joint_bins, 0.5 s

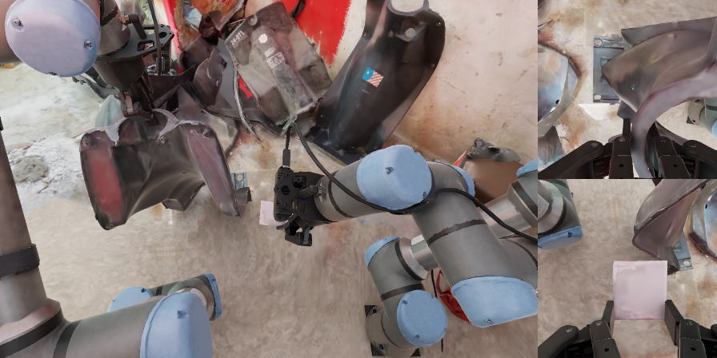R joints 12 -54 -109 -86 69 6, 157 -2 427, 27 40 -87, 96 -4 28, 49. L joints -74 -69 -72 -125 84 96, 306 269 553, 9 -9 -99, -99 -15 -8, 16. Camera -134 40 980, 57 -2 -82, 1 -100 3

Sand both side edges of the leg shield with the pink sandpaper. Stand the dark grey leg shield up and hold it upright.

129 123 133 125 133 135 111 124 129 125 133 124 141 1
